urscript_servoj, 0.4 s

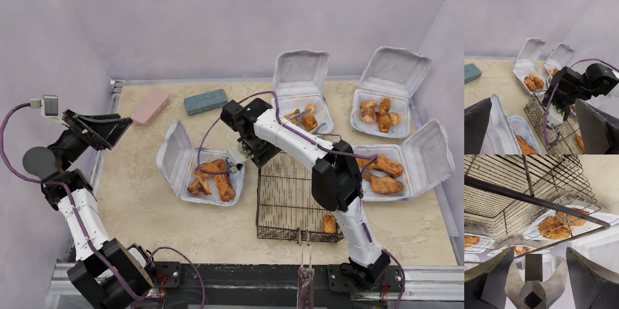R joints 44 128 118 -78 22 -81, 374 -66 137, 26 -24 -93, 81 59 7, 57. L joints 39 61 43 46 74 -63, 292 316 377, 80 -59 13, -54 -62 57, 87. Camera -157 3 986, 50 6 -87, 3 -100 -5
servoj([0.7763, 2.2278, 2.0559, -1.3684, 0.3809, -1.4132]) # right
rq_move(89) # right
servoj([0.6803, 1.0599, 0.7561, 0.7994, 1.2894, -1.0936]) # left
rq_move(3) # left

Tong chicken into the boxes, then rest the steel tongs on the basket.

servoj([0.7896, 2.2738, 2.0104, -1.3930, 0.4218, -1.4241]) # right
rq_move(99) # right
rq_move(0) # left
